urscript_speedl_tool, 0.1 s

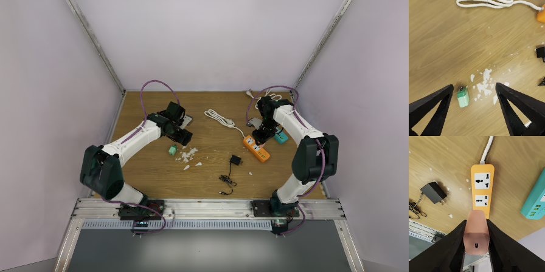R 274 734 407, 0 100 -5, 80 3 59, 28. L -108 722 430, 24 92 31, 83 -3 -56, 70. Camera 849, 0 86 51, 100 0 0

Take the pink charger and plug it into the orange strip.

speedl(in_tool([0.001, -0.001, -0.003, 0.05, 0.00, 0.03]), a=5) # right
rq_move(220) # right
speedl(in_tool([-0.018, -0.034, 0.009, 0.06, -0.24, -0.12]), a=5) # left
rq_move(48) # left
